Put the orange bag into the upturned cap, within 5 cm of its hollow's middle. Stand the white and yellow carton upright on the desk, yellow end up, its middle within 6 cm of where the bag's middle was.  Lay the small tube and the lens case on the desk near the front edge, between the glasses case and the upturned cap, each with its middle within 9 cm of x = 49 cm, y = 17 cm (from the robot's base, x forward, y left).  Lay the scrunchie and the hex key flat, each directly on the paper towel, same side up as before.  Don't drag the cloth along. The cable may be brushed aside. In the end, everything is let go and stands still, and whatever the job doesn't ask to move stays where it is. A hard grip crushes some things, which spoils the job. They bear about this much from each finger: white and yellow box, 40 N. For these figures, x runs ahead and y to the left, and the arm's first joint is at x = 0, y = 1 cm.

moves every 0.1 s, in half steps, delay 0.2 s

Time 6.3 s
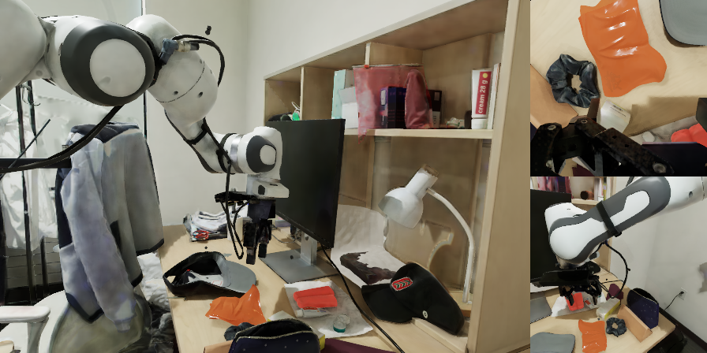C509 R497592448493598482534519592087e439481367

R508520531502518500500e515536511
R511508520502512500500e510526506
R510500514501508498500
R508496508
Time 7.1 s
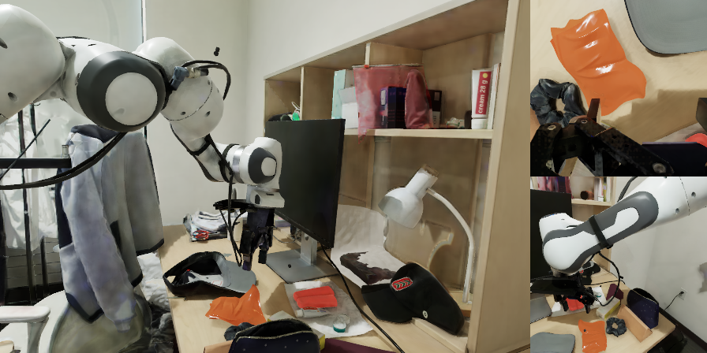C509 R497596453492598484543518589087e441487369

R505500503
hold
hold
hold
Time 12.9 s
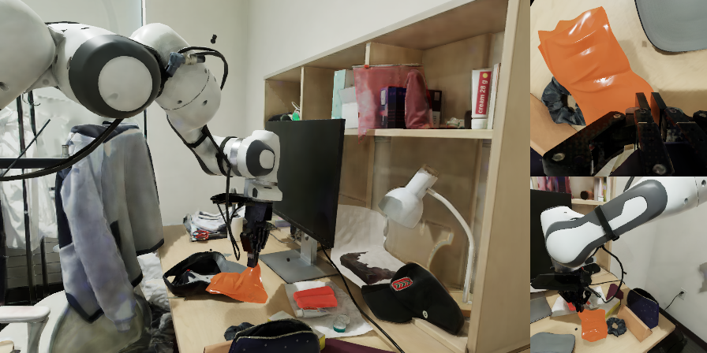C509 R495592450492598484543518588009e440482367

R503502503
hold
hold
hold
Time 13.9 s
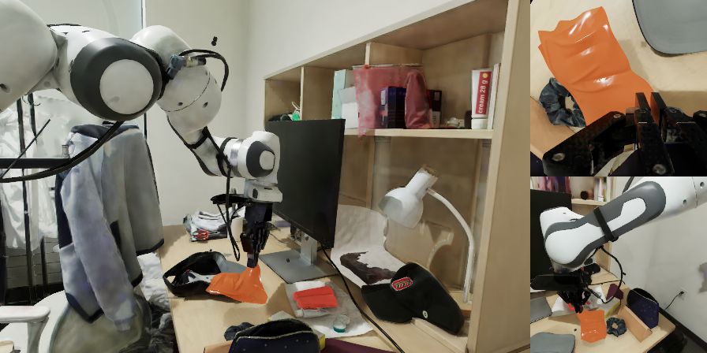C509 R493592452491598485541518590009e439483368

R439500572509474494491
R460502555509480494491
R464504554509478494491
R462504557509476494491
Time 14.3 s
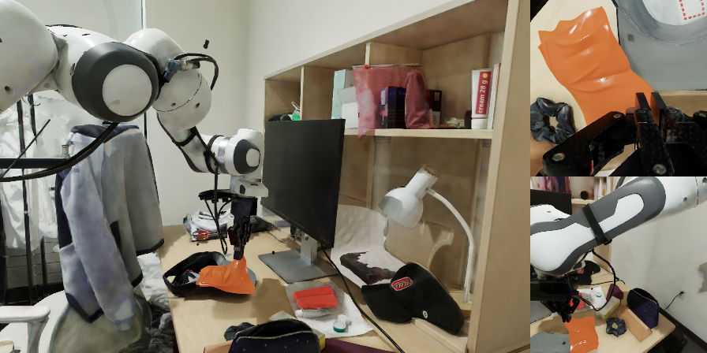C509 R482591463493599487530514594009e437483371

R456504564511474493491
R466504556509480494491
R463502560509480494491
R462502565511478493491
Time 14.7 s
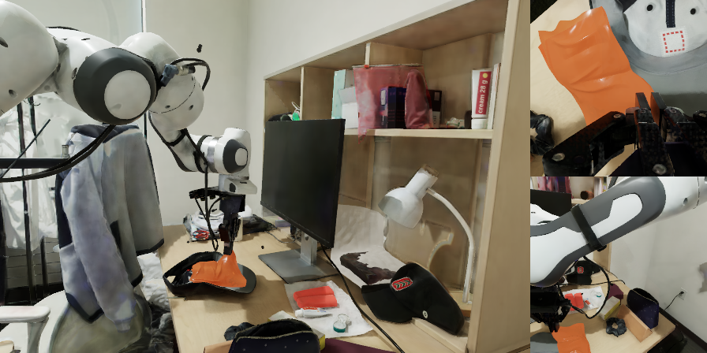C509 R475591471494599490519510598009e434484374

R456500573511474493491
R466502562509478494491
R464508564511476493491
R461512569513474493491
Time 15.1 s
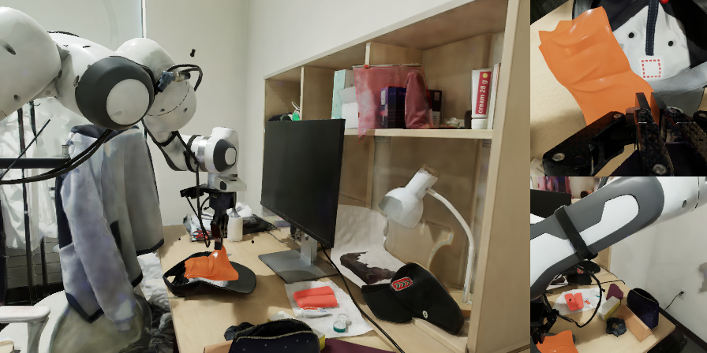C509 R467591480496600493508507599009e432485377

R458516572513472493491
R469514557511478493491
R482530544507486494491
R494540532505492495491
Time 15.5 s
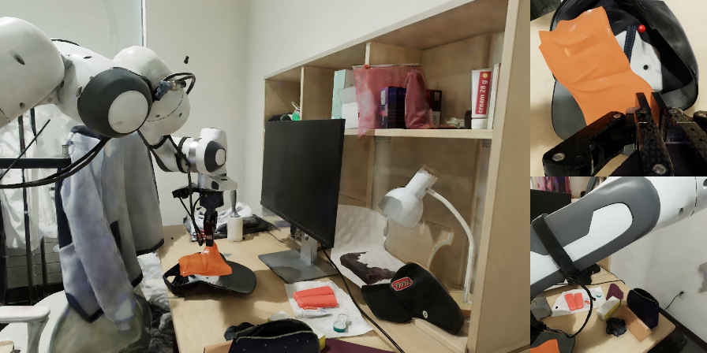C509 R459592489498600497496503600008e430488381

R502546526505496497491
R506542523505498495491
R509536518505498495491
R510528516505498495491
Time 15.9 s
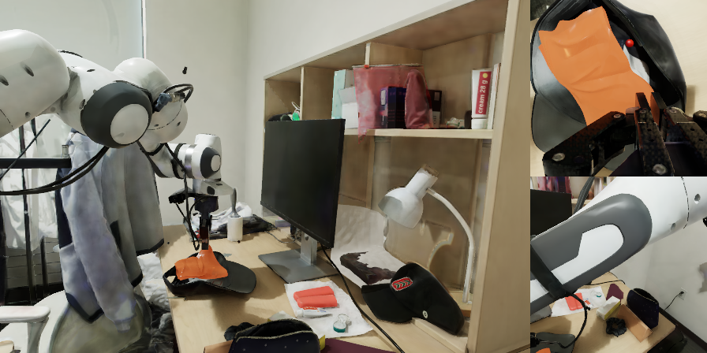C509 R456598491497600498493502600008e429492383

R512524514504498493491
R513520511504498493491
R513516511504498493491
R511516510504498493491
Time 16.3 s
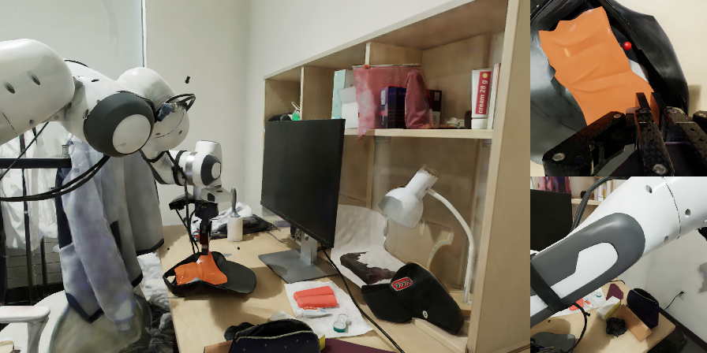C509 R456602492497600498493502600008e430495384

R511516510504498493491
R511514510504498493491
R511510510502498493491
R511508510502498493491
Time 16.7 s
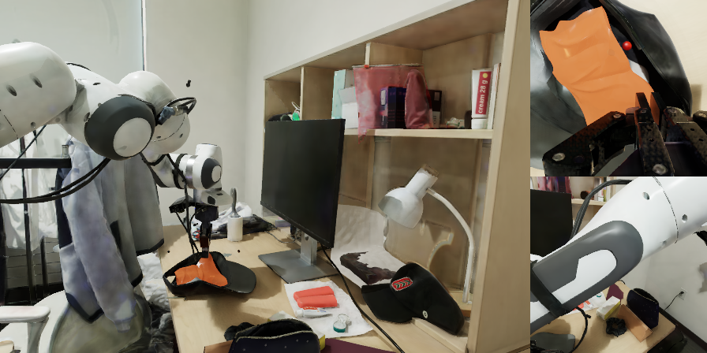C509 R456603492497600499493501600008e430496384

R510506508502498493491
R512506507502498493491
R512506505502498493491
R510506506502500493491
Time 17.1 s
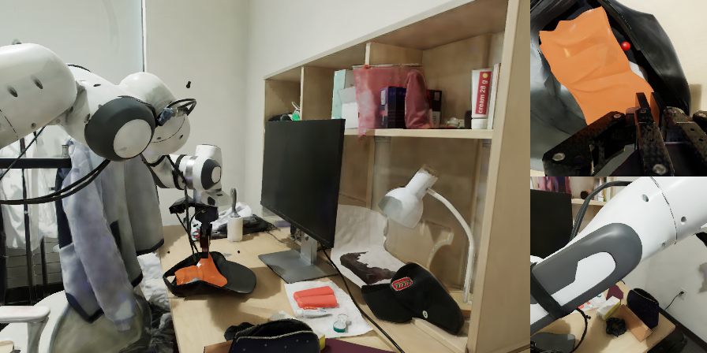C509 R456604493497600499493501600008e430496385

R507504504503500495521
R505504503501500498521
R502502500502502500521
R500500498500502500511
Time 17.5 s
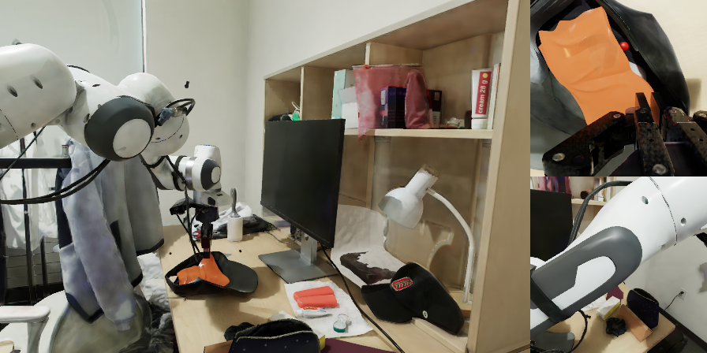C509 R458604493500600500492500600013e429497385

R498496499
R496494499
R496494499
R496494499
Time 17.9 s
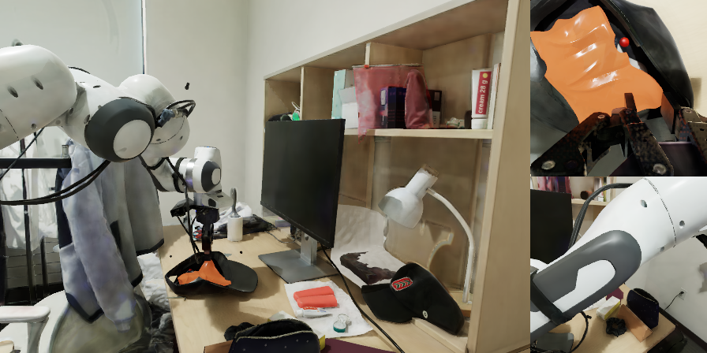C509 R458605494500600500492500600030e430497385

R496494499
R496494499
R496494499
R498496499
R499496496
R501496496
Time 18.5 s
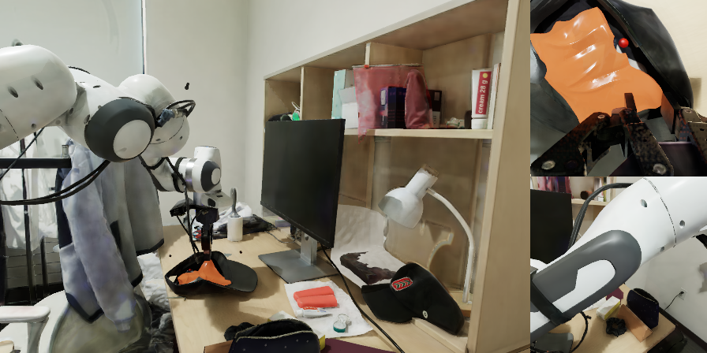C509 R458605494500600500493500600030e429497385

R501498496
R501498496
R499500494
R499500494
R499476494
R499450494
R512422483498498499507
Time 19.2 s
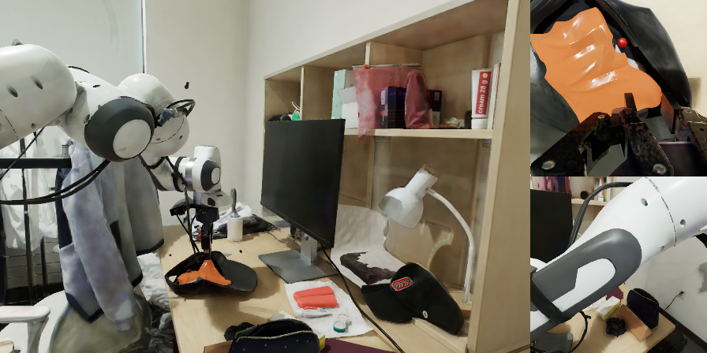C509 R458604494500600500493500600030e429496385

R525404469500498498507
R543432450500496498505
R556468433500492498500
R563502421500488498500
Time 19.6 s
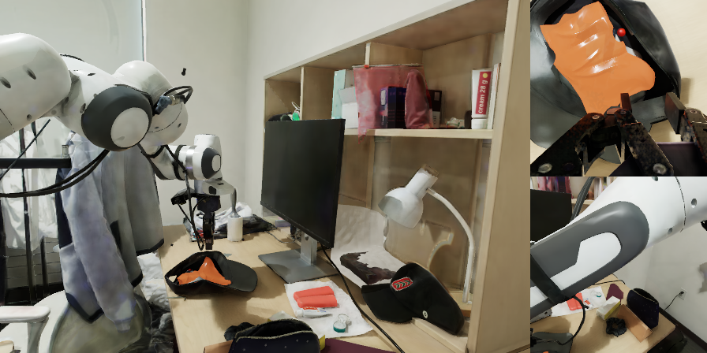C509 R462592493503600501493499600037e430491382

R545516438500488500500
R546520444503486497500
R549518447505486495500
R556518443504484493500
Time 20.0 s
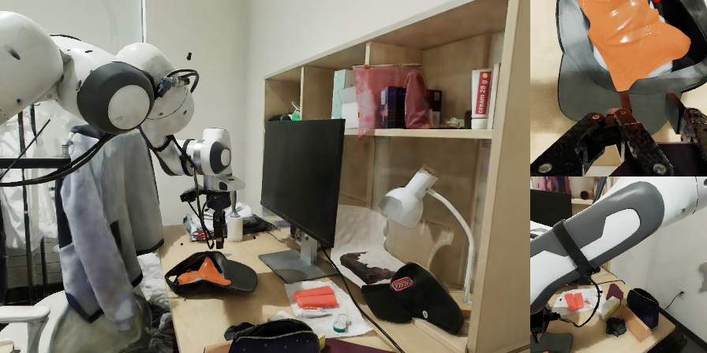C509 R471592483504600499492501600037e433485376

R544512454505486495500
R550512451505486495500
R555512447504486493500
R566514441504486493500
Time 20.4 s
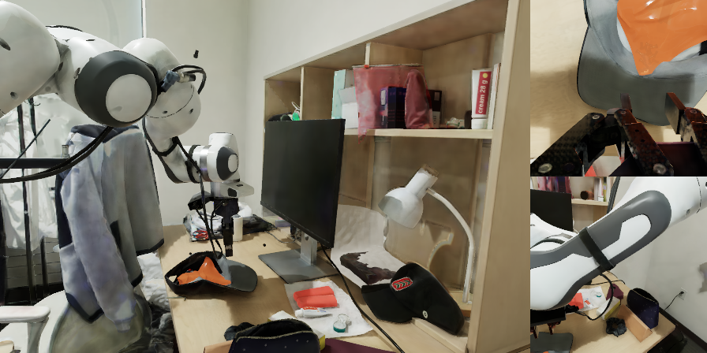C509 R479595476507600500488501599037e436483372

R552512452505486495500
R554512450505486495500
R558514449504486493500
R564514443504484491500
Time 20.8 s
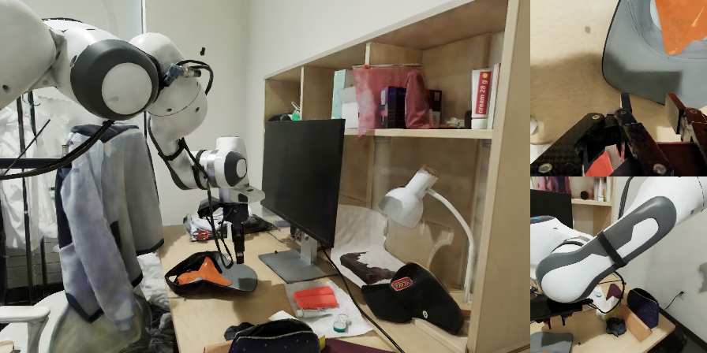C509 R488597468509600501485500599037e439481368

R549512455502486493500
R550512453504486493500
R556512451504486493500
R564514443504484493500
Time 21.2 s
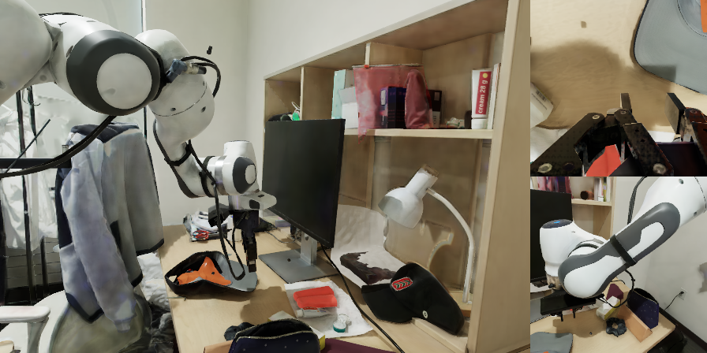C509 R496599460512599501482501598037e441481364

R553510454505486495500
R554510452504486493500
R556512451504486493500
R559514448504486493500
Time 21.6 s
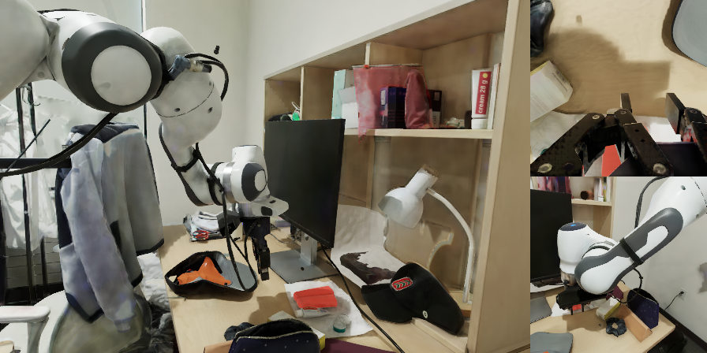C509 R505601452515599503479500598037e443480360

R548510460502486493500
R544510462502488493500
R538508470505488495500
R535508475505488495500
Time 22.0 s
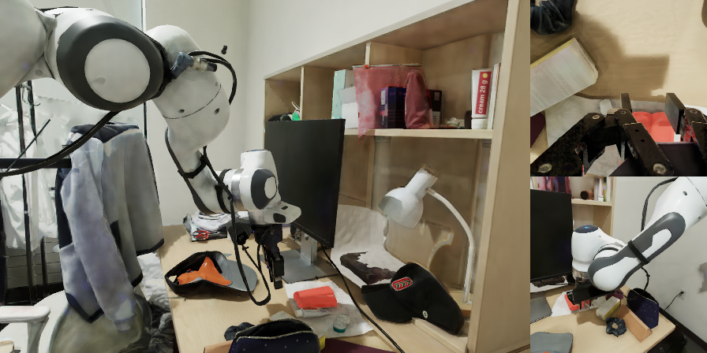C509 R513603445518598503476501597037e446480357

R532508478505488495500
R528508481503488495500
R523508484503488497500
R520508489503490497500
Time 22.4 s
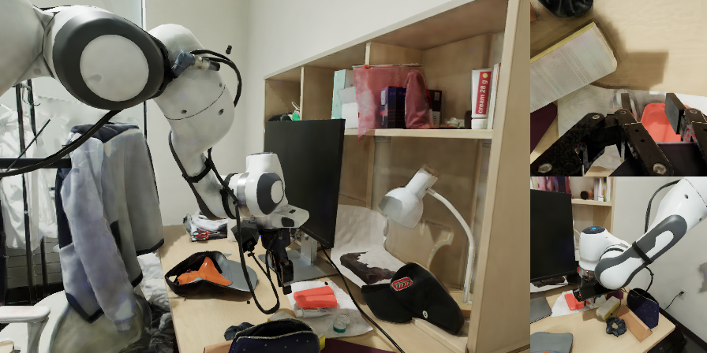C509 R518604440520598504475501597037e447480355

R518508491503490497500
R515508494503490497500
R515508494503490497500
R517508494503490497500
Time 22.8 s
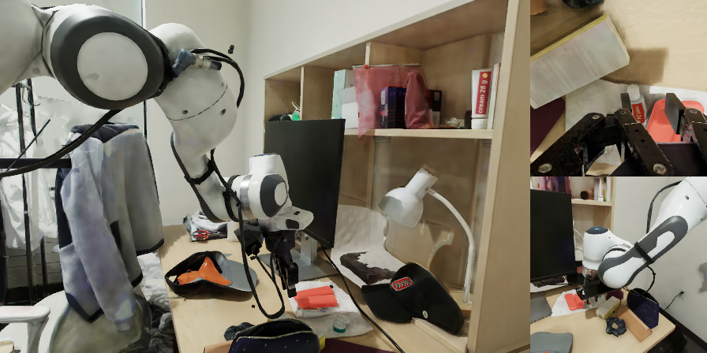C509 R520604438520598504473502596037e447480354

R516508496504492499500
R512508499504492499500
R509508502506492499500
R505508505506492499500
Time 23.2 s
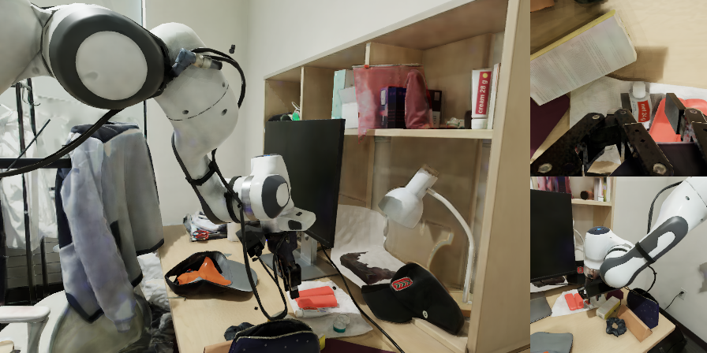C509 R521604437521598504473502596037e448480353

R505508505504492499500
R505508505504492499500
R505508503504494499500
R505508503
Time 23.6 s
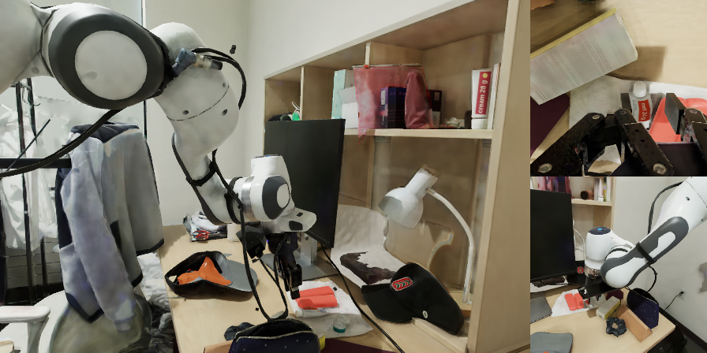C509 R522604437521598505471501596037e448481353

R502506501
R501504504
hold
hold
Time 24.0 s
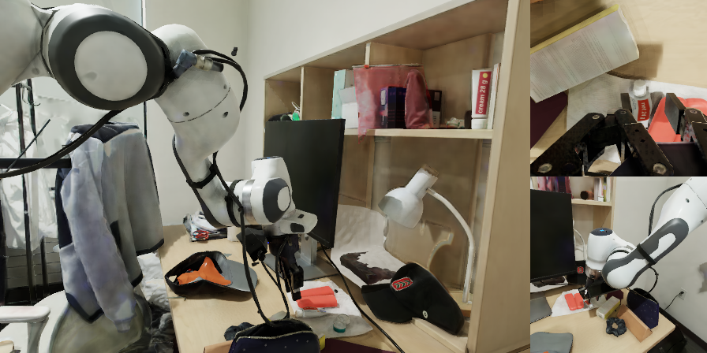C509 R522605437521597507470500595037e448481353

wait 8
R507522504
R512546505
R517570504
R522586505
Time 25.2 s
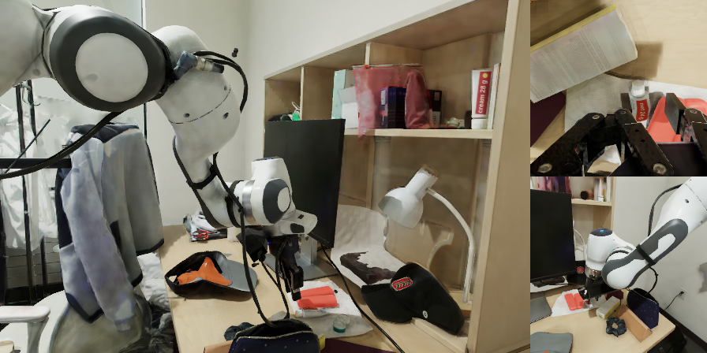C509 R522606438521598507470500595037e449483353

R523578503
R521562503
R519536504
R517514504
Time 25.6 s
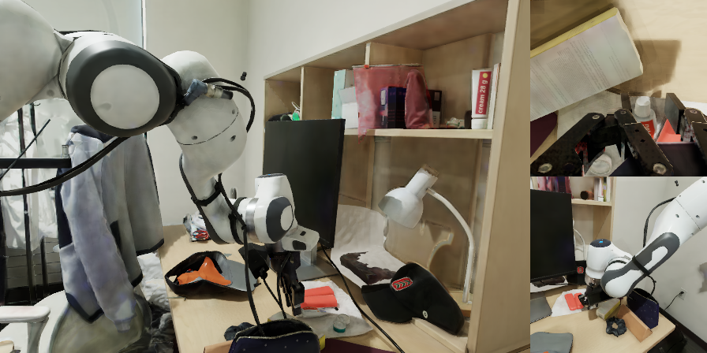C509 R523618438519598507470499595037e451489355

R515502503
R512500499
R510500498
R507502496
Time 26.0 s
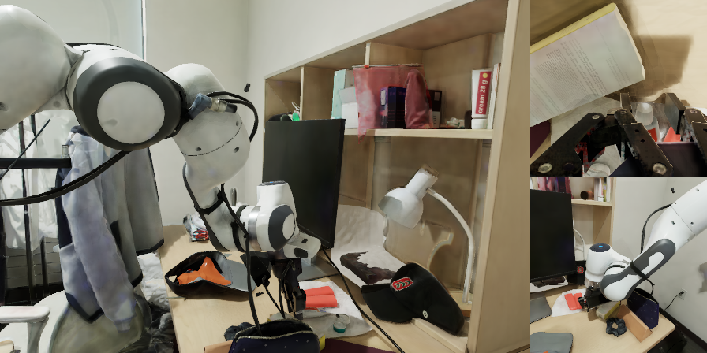C509 R524619439520598508470498595037e452492356

R507502496497500497466
R503502497500500498466
R502500500500502498469
R500500500500502500480
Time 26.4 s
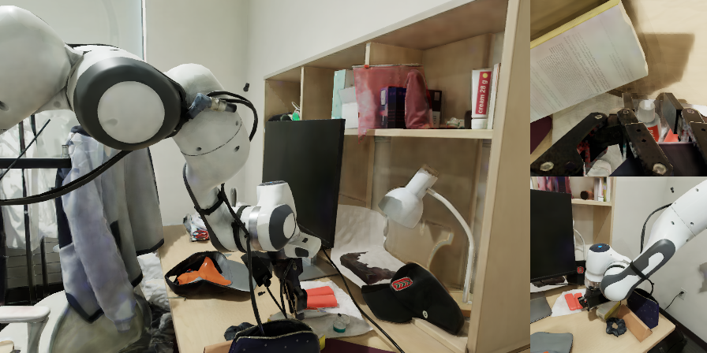C509 R525620438521598507469500595023e452492356

R498484499500502500486
R495468497500502500486
R490436494500502500486
R483404490
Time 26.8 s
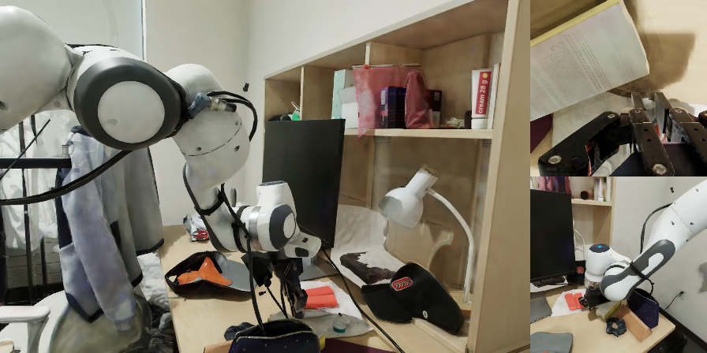C509 R525619438521597507469500595016e452491356

R480414486
R474436479
R469464473496502507490
R467484473496502509490
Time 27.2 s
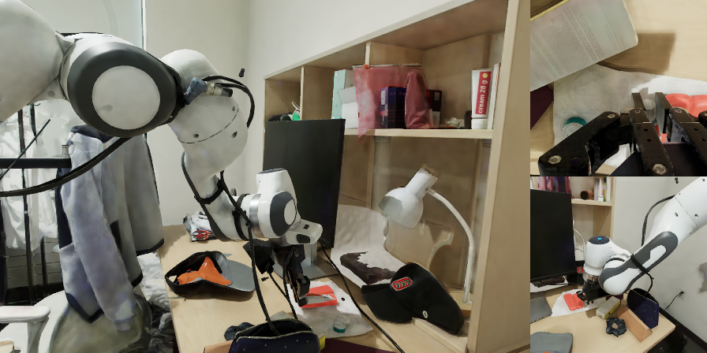C509 R528609440525596509469500595016e451488355

R468490477496502509490
R470490478498502509490
R477486483498502507490
R484486485
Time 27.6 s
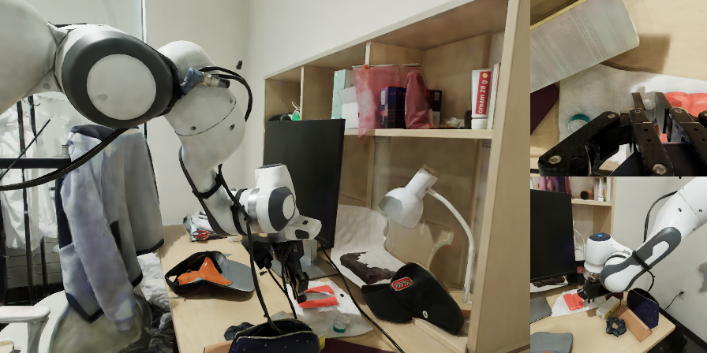C509 R526609439523597508469500595016e450485354

R492490492
R497496497
hold
R503506503
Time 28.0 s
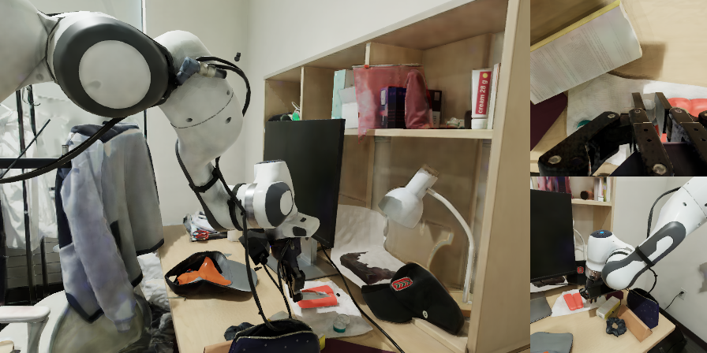C509 R523607437521598506471500596016e449483353

R503506503
R505504503
R505504503
R505504503
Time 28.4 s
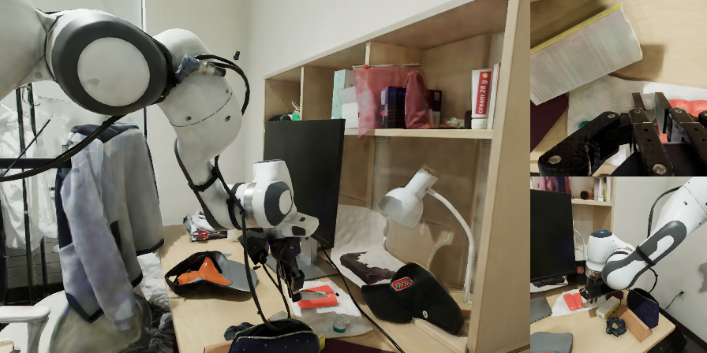C509 R523607437521598506470500595016e449482353

R505504505
R505504505
R505504505
R485490497502494500490
R466476488502488500490
R439476476502482500490
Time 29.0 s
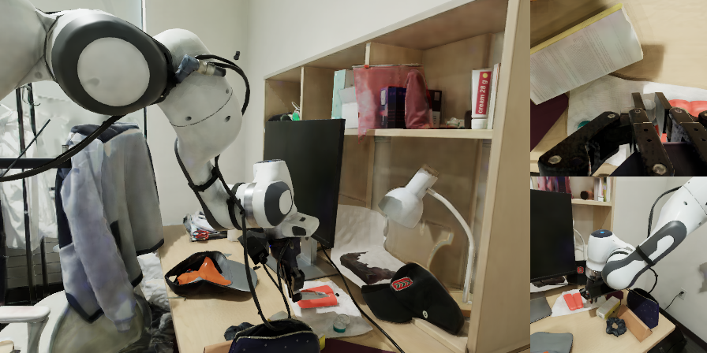C509 R523607436521598506469500595016e449481352

R417474465501478498490
R404474453501476498490
R422476457499482496490
R421480453499480496490
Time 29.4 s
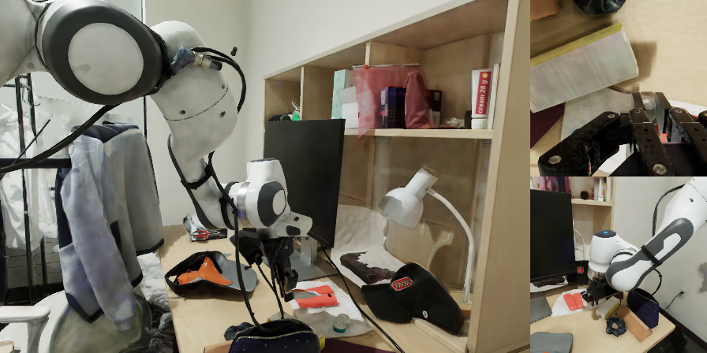C509 R515606435519598509461499592016e447478350

R416484452501478496490
R408490450501476496490
R424490457501482496490
R421490455501482496490
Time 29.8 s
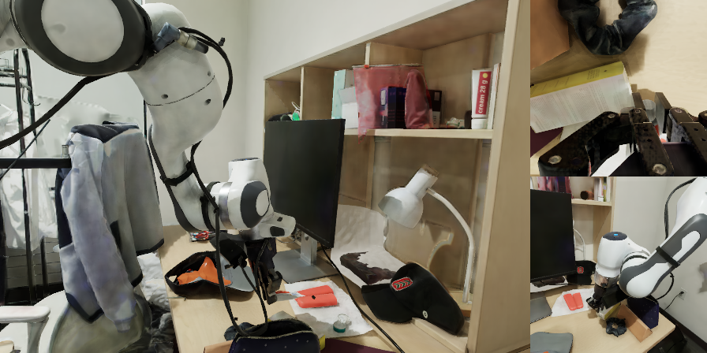C509 R504606430517598510452499588016e443471347

R417488456501480496490
R408488452503476495490
R426486460503482495490
R424486459501482496490
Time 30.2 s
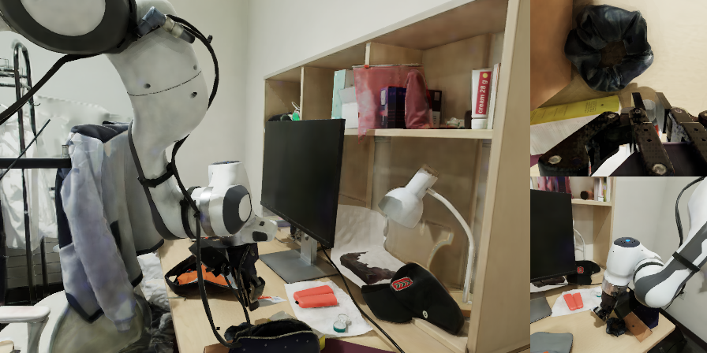C509 R493607425516598512444499583016e440467345

R420486458501480496490
R411488454503478495490
R426488460503482495490
R426494456503482495490
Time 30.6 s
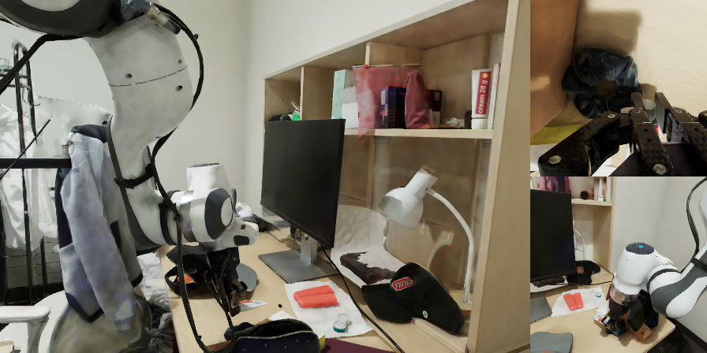C509 R483608421515598513437500578016e437463343

R424498457503480495490
R419502456503480495490
R434498467503488497490
R449508477503494497490
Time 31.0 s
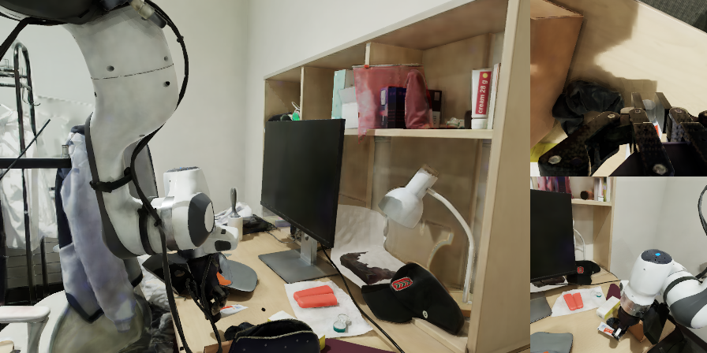C509 R472610415514598515427500569016e434460343

R466516488
R473522492
R477522497
R482524502
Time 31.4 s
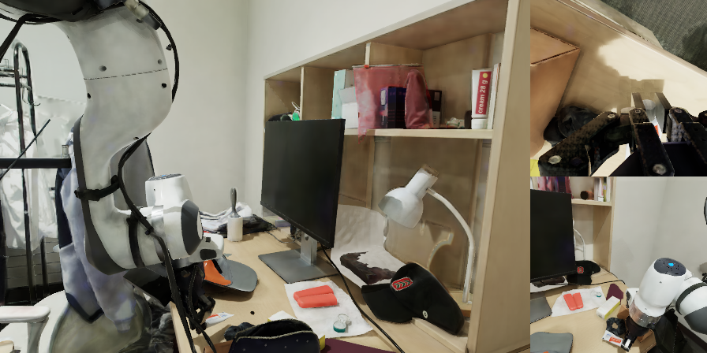C509 R467613411515598515424502566016e433460345

R487524507504504501490
R493524512504504501490
R493522514505504503490
R493522514507502502490
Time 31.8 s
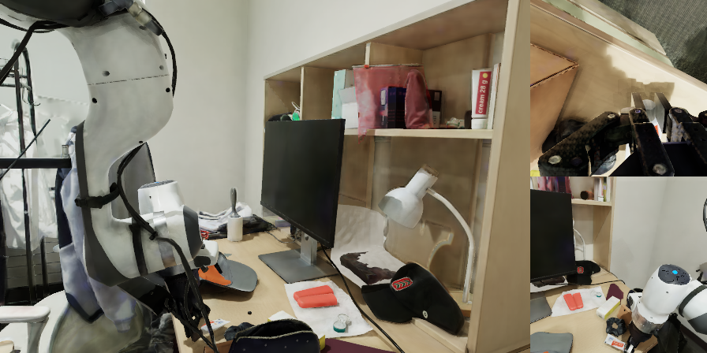C509 R465616410516598514425503566016e433461348

R493522514507502502490
R493518512507502502490
R493512512505502503490
R493506512505502503490
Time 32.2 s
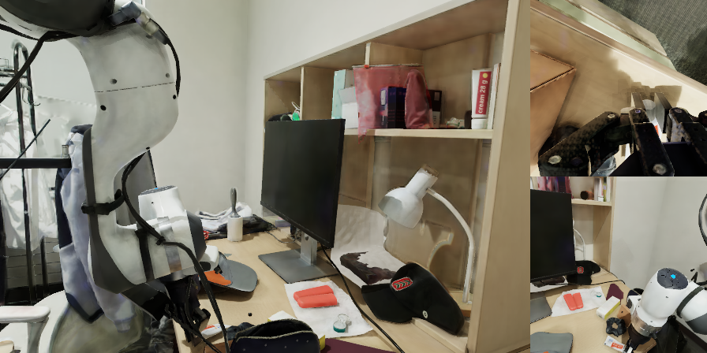C509 R465619410516598514425502566016e434463349

R493504512504502501490
R492502510504502501490
R490502511504502501490
R492502508
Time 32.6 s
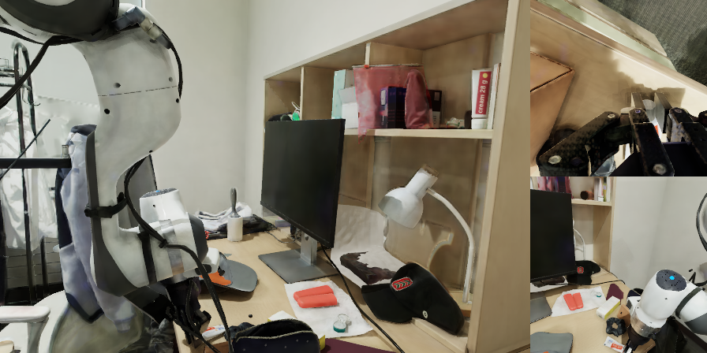C509 R465620411515598515425502566016e435464350

R495502505504502501514
R499500502502502501510
R500500500502502501510
hold
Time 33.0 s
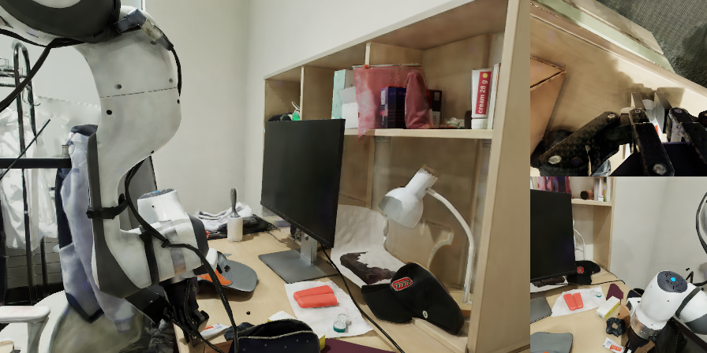C509 R464620412515597516425500566024e434464351

hold
hold
hold
hold
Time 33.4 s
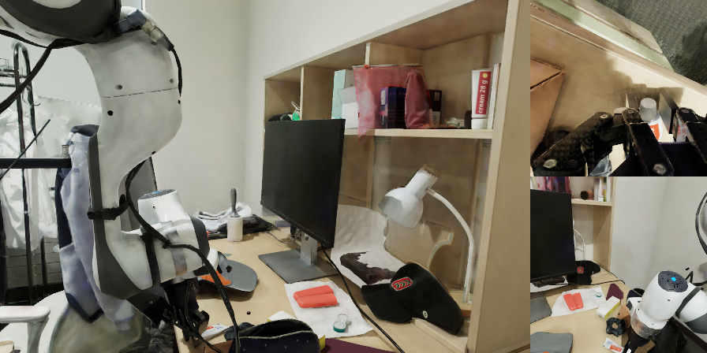C509 R464620412515597517426500567026e434464351

R497474495
R492450492
R507418488498498499516
R522390480498494499516
R549408474493492496512
R569440469491490496500
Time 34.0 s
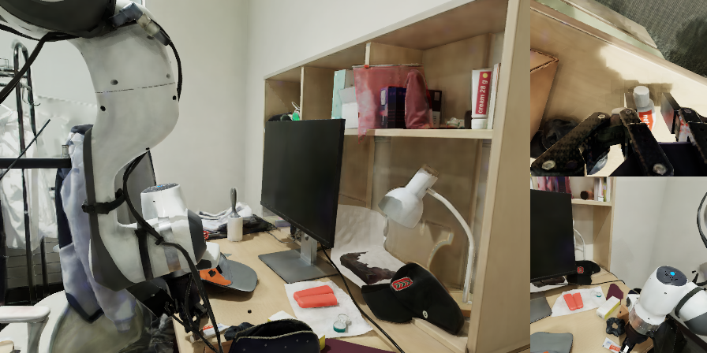C509 R466613416513597520427496568039e434462347

R576472473489488497500
R555492482492490500500
R561500497492490502500
R567506506493490504500
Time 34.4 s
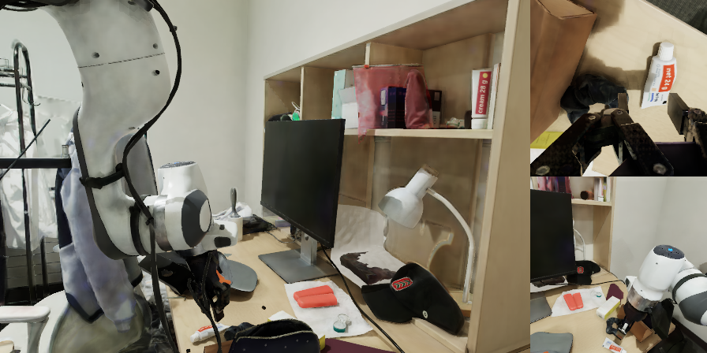C509 R478604414516597520425499566042e433458339

R581508513495488503500
R567510513495490503500
R569510514495490505500
R572510515495490505500
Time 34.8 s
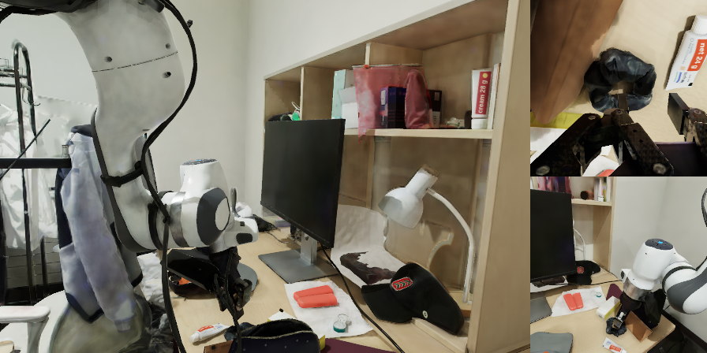C509 R489604415517597519423501564042e437461336

R583508519497488505500
R567506514497490505500
R570508516498490507500
R572508517498490507500
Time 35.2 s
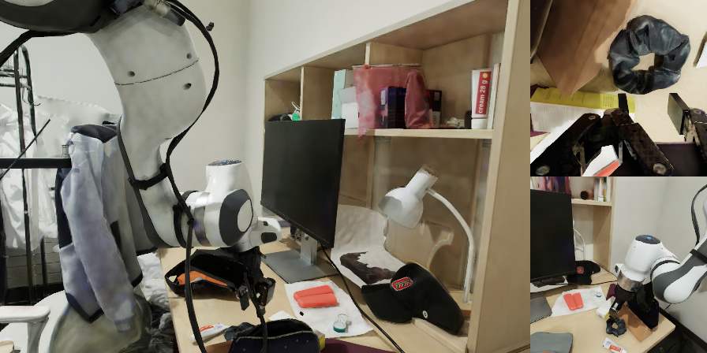C509 R501604417517597519421501562042e443466335

R581506521498488507500
R564504517498490507500
R568506518498490507500
R571504520498488507500
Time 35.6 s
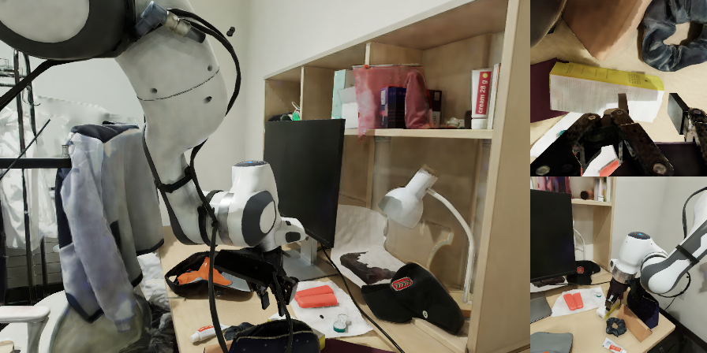C509 R513605419516597519420502560042e448472334

R582504523498488507500
R564502519499490506500
R569504520500490508500
R571504522500488508500
